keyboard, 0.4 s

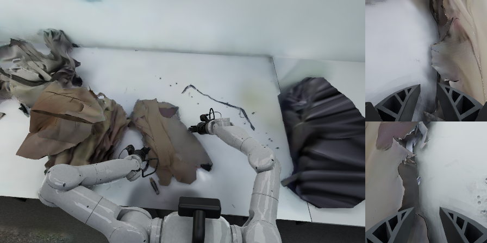R 67 1113 703, -60 69 39, 79 47 39, 31. L -213 1116 566, 7 70 71, 80 -47 38, 31. Camera 1141, 1 82 57, 100 -1 0

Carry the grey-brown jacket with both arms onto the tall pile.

R> f4 x1 L> f5 x1
